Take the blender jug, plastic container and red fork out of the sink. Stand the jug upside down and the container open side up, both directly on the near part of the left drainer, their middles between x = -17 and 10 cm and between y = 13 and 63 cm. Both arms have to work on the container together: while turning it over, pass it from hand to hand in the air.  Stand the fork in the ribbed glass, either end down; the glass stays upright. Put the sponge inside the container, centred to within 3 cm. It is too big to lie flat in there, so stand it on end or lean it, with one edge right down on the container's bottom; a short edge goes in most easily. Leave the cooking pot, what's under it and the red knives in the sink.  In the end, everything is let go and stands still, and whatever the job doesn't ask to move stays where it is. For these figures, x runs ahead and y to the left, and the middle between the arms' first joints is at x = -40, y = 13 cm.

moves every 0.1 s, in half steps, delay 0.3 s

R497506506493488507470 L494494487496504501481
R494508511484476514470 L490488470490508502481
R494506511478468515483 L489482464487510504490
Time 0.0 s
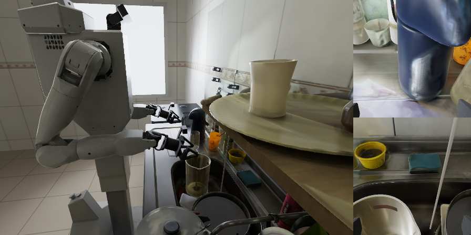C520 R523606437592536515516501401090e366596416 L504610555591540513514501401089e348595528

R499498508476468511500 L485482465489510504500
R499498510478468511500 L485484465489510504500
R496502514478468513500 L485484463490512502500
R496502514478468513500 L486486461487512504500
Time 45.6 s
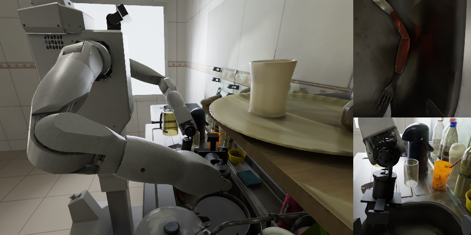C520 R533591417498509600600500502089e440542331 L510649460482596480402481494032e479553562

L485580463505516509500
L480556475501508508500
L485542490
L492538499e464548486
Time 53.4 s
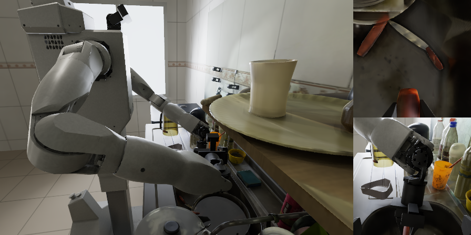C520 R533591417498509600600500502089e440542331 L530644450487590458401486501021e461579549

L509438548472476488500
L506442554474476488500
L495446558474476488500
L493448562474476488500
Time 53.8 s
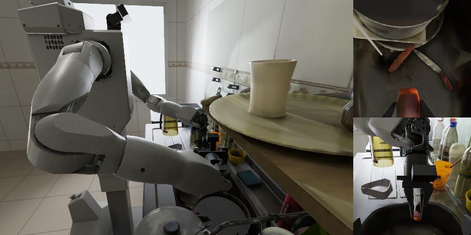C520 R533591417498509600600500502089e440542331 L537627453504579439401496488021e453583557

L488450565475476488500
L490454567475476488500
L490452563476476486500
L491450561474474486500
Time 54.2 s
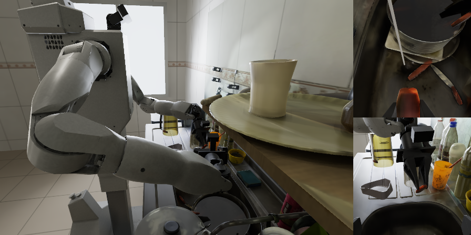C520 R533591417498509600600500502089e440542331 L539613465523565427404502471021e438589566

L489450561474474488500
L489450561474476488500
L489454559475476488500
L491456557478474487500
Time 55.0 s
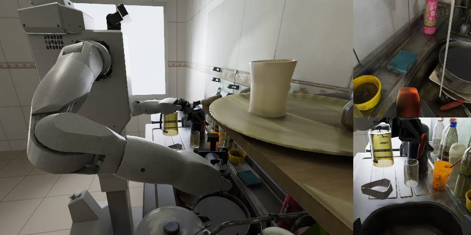C520 R533591417498509600600500502089e440542331 L541590492562530428423505436021e408597570

L489488535486468486500
L490490537488466486500
L490494537490464486500
L491496535492464487500
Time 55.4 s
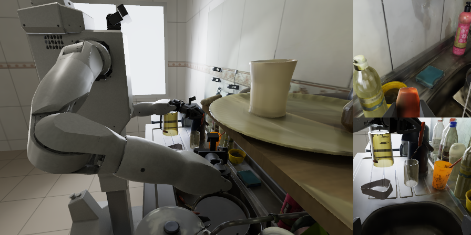C520 R533591417498509600600500502089e440542331 L540584502580514442441505419021e395601562

L489498531492466487500
L491500533492466487500
L493498533494468489500
L494500527493472491500
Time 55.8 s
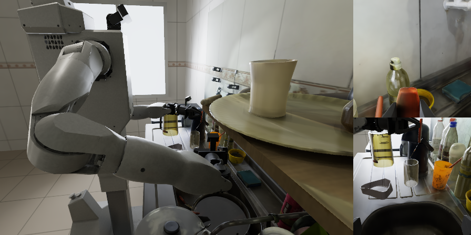C520 R533591417498509600600500502089e440542331 L539583510593502464464505407021e384603552

L495500519495478491500
L497500510497486495500
L497502510498490498500
L498500514499488496500
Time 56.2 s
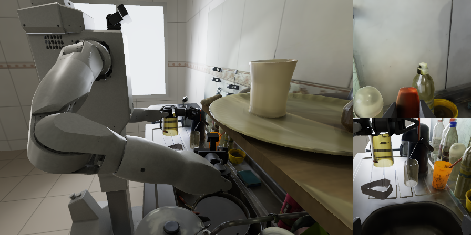C520 R533591417498509600600500502089e440542331 L538582517598493484484503401021e379604543

L497500518497484493500
L498502516497484495500
L496504514497486495500
L497502508498492498500
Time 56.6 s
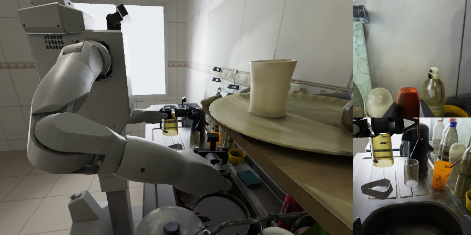C520 R533591417498509600600500502089e440542331 L538581520599489493494502400021e377604539

L499502504
hold
hold
hold
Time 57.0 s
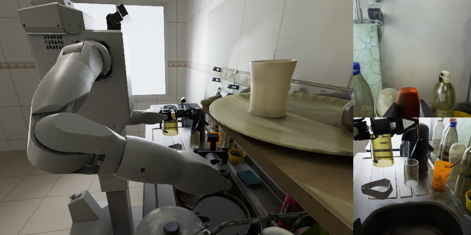C520 R533591417498509600600500502089e440542331 L538581521599487501501501400021e376604535

hold
L494530501
L488560502
L485582504498500500500
L485588504
L490576502
L491562503
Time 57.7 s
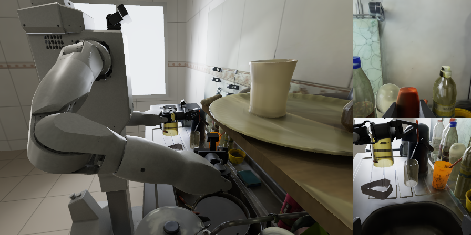C520 R533591417498509600600500502089e440542331 L537587522599485501501500400021e375604534

L494548501
L496528501
L498524500
L496524499
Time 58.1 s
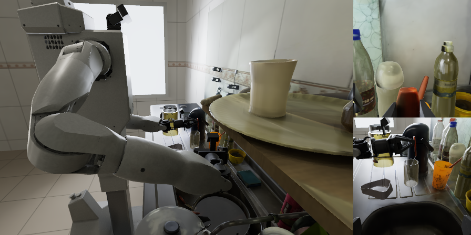C520 R533591417498509600600500502089e440542331 L535601522599486502502500400021e373604534

L498524500
L498522500
L498518500
L498514500
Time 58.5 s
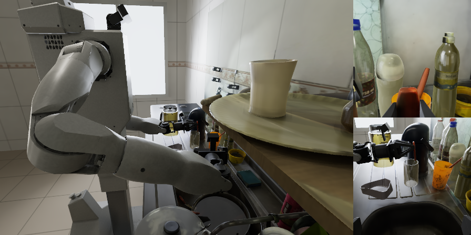C520 R533591417498509600600500502089e440542331 L534606523599486502502500400021e373603534

L498516500
L498516500
L500510500
L500504498
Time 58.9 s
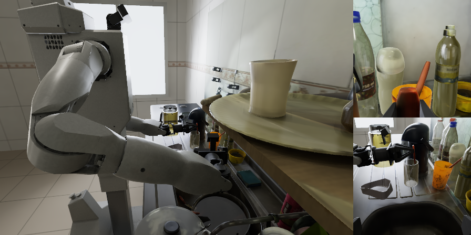C520 R533591417498509600600500502089e440542331 L534609523599486502502500400021e373603534

hold
hold
hold
R511516510484500498500 L500500500500500500524
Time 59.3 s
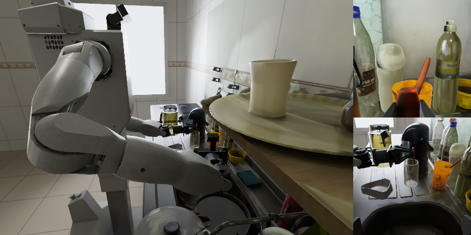C520 R533591417498509600600500502089e440542331 L534611523599486502502500400021e373603534

R521532519469502493500 L500500500500500500524
R528532527465502491500 L500500500500500500516
R528526530465500491500
R528530529465500493500
R528530529465498491500
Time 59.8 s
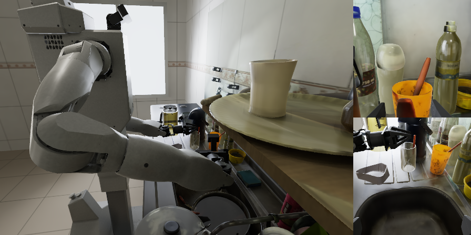C520 R536596418499523597600498501089e441542332 L534611523599486502502500400042e373603534

R528530529465500491500 L500476500
R530530531465500491500 L500450500
R528530530465500491500 L500430500
R529530533465500491500 L498430500
